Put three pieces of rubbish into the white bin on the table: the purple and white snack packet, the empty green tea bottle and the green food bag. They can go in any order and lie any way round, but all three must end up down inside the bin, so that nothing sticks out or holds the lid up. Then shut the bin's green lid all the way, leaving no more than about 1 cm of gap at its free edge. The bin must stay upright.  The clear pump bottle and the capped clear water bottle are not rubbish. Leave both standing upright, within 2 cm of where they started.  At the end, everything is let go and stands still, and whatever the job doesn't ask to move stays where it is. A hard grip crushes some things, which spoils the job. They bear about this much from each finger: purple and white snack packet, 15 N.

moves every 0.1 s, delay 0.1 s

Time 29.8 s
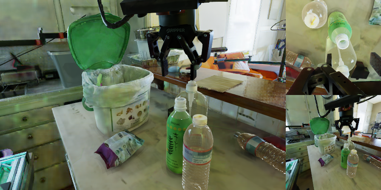C520 R519530352509598515418498558068e395450336

R503500499
hold
hold
hold
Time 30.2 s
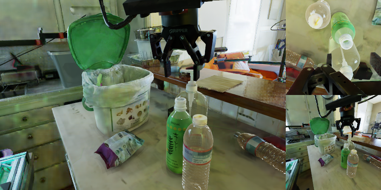C520 R521531351509599514419499559068e396450337

hold
hold
R499500501
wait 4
R498514501
R498525502
R498528502
R498531502
R498528501
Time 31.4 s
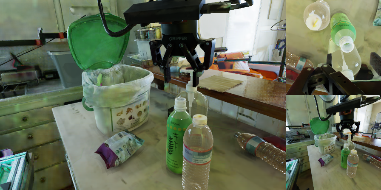C520 R520535352509599513419500559068e396450337

R498524501
R498518501
R498515501
R498513501
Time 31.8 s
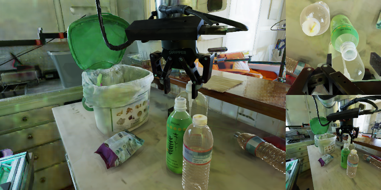C520 R520542352509599513419500559068e398450337

R499512501
R499513501
R499513501
R499513501
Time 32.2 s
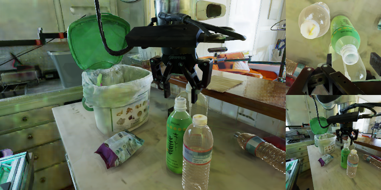C520 R520545352509599513420500559068e398450337

R499511501
R499508502
R499505502
R498503502502499499460
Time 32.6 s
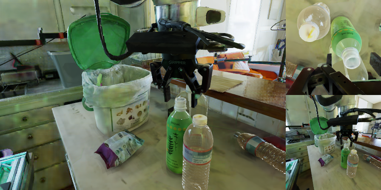C520 R520547352509599512420500560068e399451338

R498503502502499499460
R498503501502499499460
R498502502502499499460
R498501501502499500460
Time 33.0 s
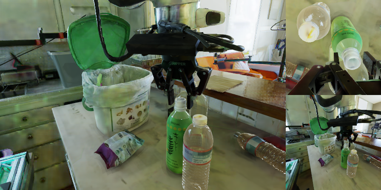C520 R520548352509599513420500559043e399451338

R498499501501499500462
R499499500501500500471
R499499500501500500474
R499499499500500500474
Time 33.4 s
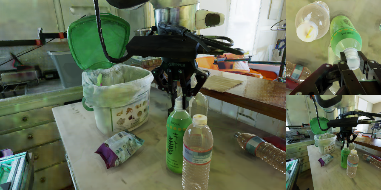C520 R520548352510599514419500559026e399451337

R498499499500500500474
R498499499
R498499499
hold
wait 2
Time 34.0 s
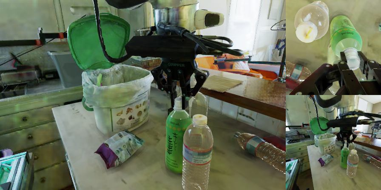C520 R520548352510599514419499559026e398450337

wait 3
R499488500
R497476501
R487457503
R477443505
R469434509
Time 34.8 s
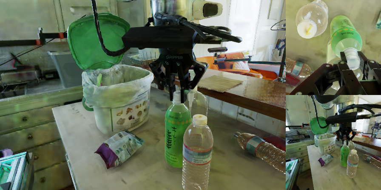C520 R518542353510598515419500558026e395450337

R465431511
R464433517500504500490
R465436521502507499490
R469441529506511498490
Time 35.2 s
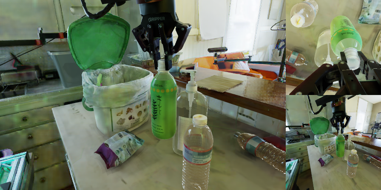C520 R509522357512598518419499558026e382449334

R471444536509514497490
R472446543513516497490
R472448546515516498490
R472455547516517498490
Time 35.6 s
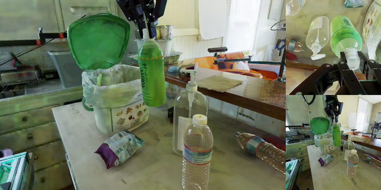C520 R501504367519595525426497567026e371450332

R472461547517517499490
R474474547514515499490
R478484547512512499490
R480492546509510500490
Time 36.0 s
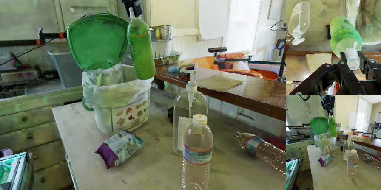C520 R493492381526589537435488575026e361452331

R482498547508509500490
R483501547507508500490
R484503544506507500490
R489503533505506500490
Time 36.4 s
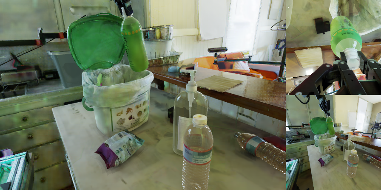C520 R487490395529586542440483578026e356454330

R491503528504506500490
R493502524504505501490
R493502523504505501490
R494502522504504501490
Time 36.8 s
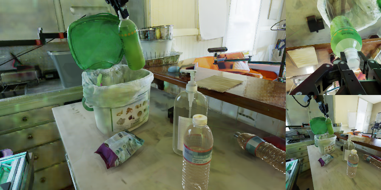C520 R484491403531584544442481579026e354454330

R495502519504504501490
R496501517503504501490
R496501515503504500490
R497501515502504500490
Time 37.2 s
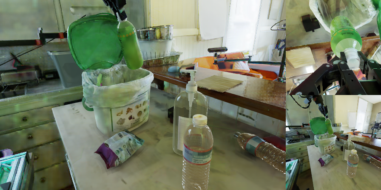C520 R482492407532583545443479580026e353455330

R496501514502503501490
R497501514502503501490
R498500511502503501490
R500499509502503501490
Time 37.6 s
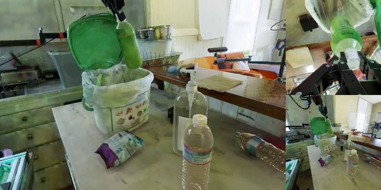C520 R481492410533583545444478580026e352455330

R500499507502503501490
R500499506502502501490
R500499506
R500499506
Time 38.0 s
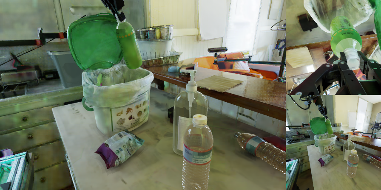C520 R481492411533583546445478580026e352455331

R500500505
R501500504
R501500502
hold
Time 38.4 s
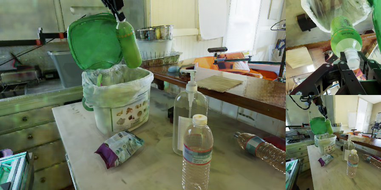C520 R481492412533582546446476581026e352455331

hold
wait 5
R501514501
R500528501
R498541502
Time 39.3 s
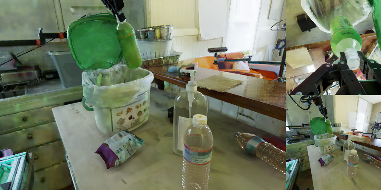C520 R481493412533582546447476581026e352455331

R496549502
R496543501
R495543501
R495543501
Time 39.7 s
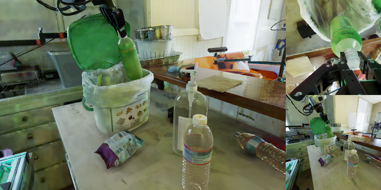C520 R481506413533583546448475582026e353455330

R495538501499498498490
R495541501499498498490
R496543501499498498490
R496539501500497498490
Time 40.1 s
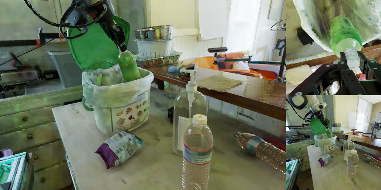C520 R480518413533582546448475582026e354454330

R496542501500497499490
R496540501
R496538501
R497527500499498498490
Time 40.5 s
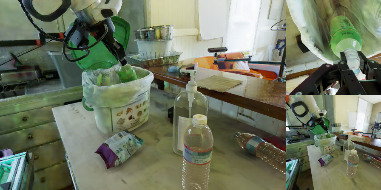C520 R480531414533582546448475582026e356453330

R498522500499498498490
R498518501499497498490
R498517501499497499490
R498516501500497499490
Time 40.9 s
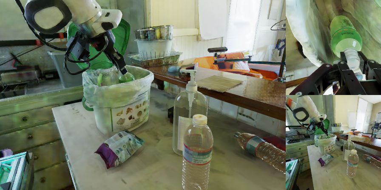C520 R479538414533582546448475582026e359453330

R498514501
R498512501
R498511501499497499490
R499510501499497499490
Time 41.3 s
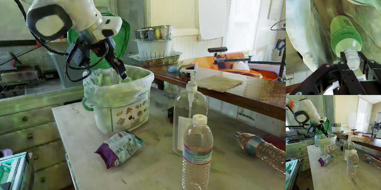C520 R479542414533582546448475582026e361452331

R499510501
R499508501
R499505500
R499502500
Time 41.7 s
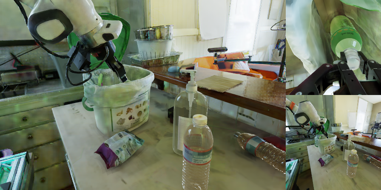C520 R479545414533583545448476582026e363452331

hold
hold
hold
hold
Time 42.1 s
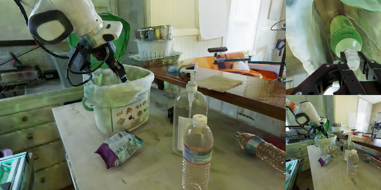C520 R479545414533583546447476582026e363451331

hold
hold
hold
hold
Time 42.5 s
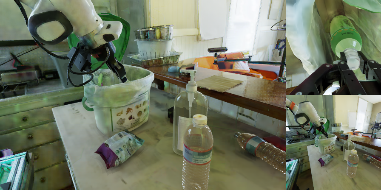C520 R479545414533582546446476581026e363451331

hold
R500499500
R500499500500501500515
R500498500500501500515
R500494500500501500529
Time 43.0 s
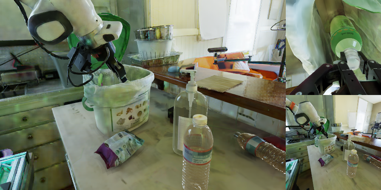C520 R478545414533582546446476581028e363451331

R500490500500501500524
R501476497500500500515
R501463493500500500506
R498456474493498503500
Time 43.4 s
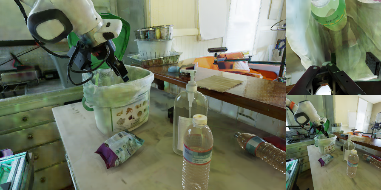C520 R479542415534582547445476580055e362452330

R496455455485496506500
R494467443483496507507
R493479439484498506507
R493491443486499505507
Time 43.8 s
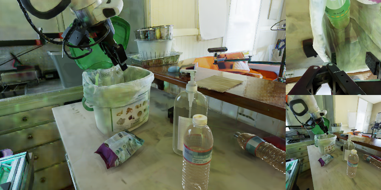C520 R478531405528587541441482579057e354454329

R492503445488499505514
R491510446490498504511
R491514445491498503509
R490518443491498503513
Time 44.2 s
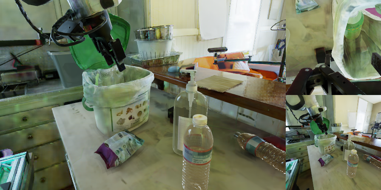C520 R477531391524591534440487579072e350456329

R488519442490498503512
R487519443490498503512
R487525449489498504510
R487532454488497504500
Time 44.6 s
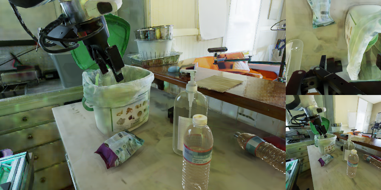C520 R476537377521593529438490578085e348457328

R488538459488497505500
R489543464488497505500
R492545468489497504500
R496545472490497503500
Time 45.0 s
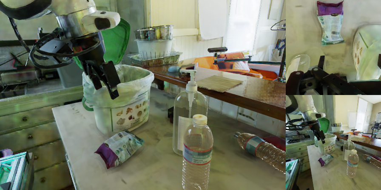C520 R472547368516596522436494576089e348457329

R499535478491498503500
R500531481492499502500
R502526483493499502500
R502524483493499502500
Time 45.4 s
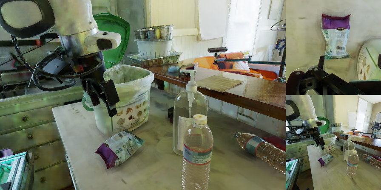C520 R470557365513598517434496575089e351456330

R502522484493499502500
R502519485493499501500
R502516486494499501500
R502514486494500500500
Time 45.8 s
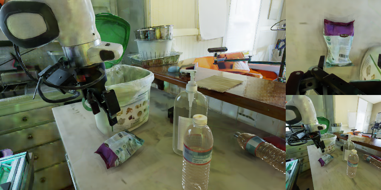C520 R470563363511598514433497574089e355454331

R502512487494500500500
R502512487494500500500
R501511487494500501500
R502509488495500501500
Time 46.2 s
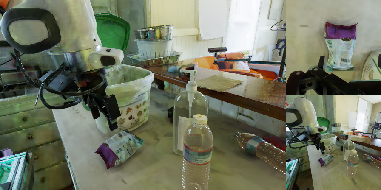C520 R470566362511599513433498574089e356453331

R502506489495500500500
R503504489495500500500
R502503489496500500500
R502502489496500500500
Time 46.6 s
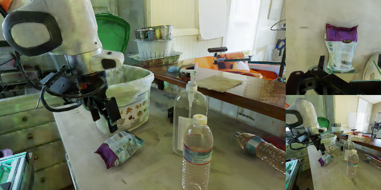C520 R470567362510599512432498574089e358453332

R502502490496500500500
R502502491496500500500
R501502495
R501501498
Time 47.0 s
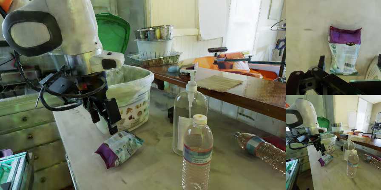C520 R470568360510599509432500573089e358453333

hold
hold
R501499501
R501499501
hold
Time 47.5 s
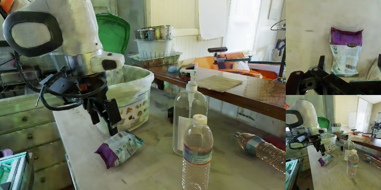C520 R470568359510599508432501573089e358453333

hold
hold
hold
hold
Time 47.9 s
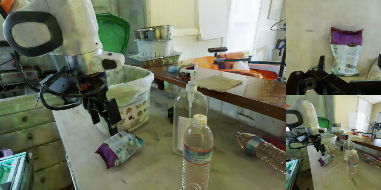C520 R470568359510599508432501574089e358453333

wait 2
R499513502501501501500
R498525503501502501500
R497536504
R496542505501502502500
R496533505
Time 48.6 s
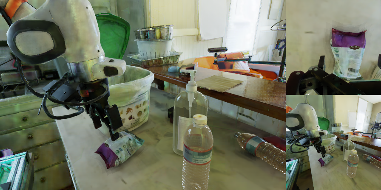C520 R471574359510599508433501574089e362451334

R497529505
R499525505
R498524505
R497518505
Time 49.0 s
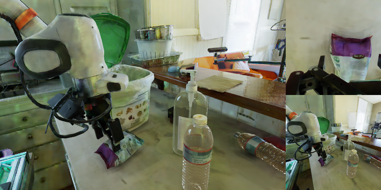C520 R471582359509599507433501575089e371450335

R497516505
R497514504
R497513504
R497513504
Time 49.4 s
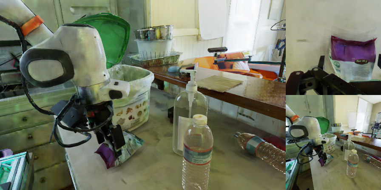C520 R471587360509599507434501575089e376449336

R497512503
R497512503
R496511502
R496508502
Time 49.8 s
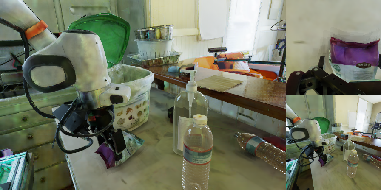C520 R471590361509599507434501575089e380449337

R496505502
R496503501502500499479
R496501501502500499479
R496501501502500499481
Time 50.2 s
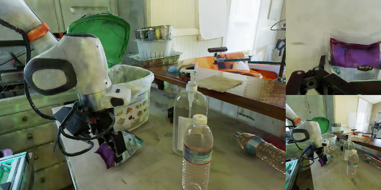C520 R471591361509599507434500575082e382449338

R496501500502500500490
R496501500
R495501499
R495501499
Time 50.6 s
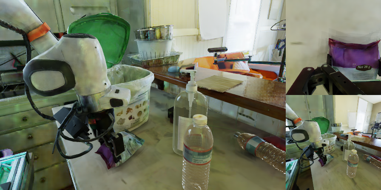C520 R472591361509599509435500576067e382449337

R495500499
R496500499
R497500499
R498501499
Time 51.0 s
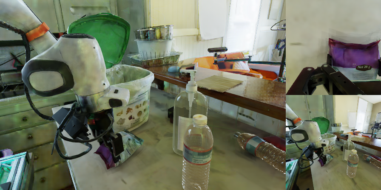C520 R471591361509599509434500575067e381449337

hold
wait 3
R500488500
R501475501500502502500
R506454503501508506500
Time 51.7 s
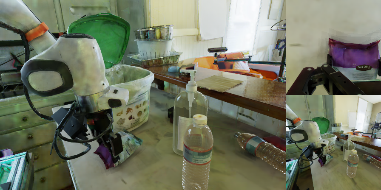C520 R470591361508599509434499575067e380449337

R515434505502514509500
R524419507502518511500
R527413507502520512500
R527414509502521513500
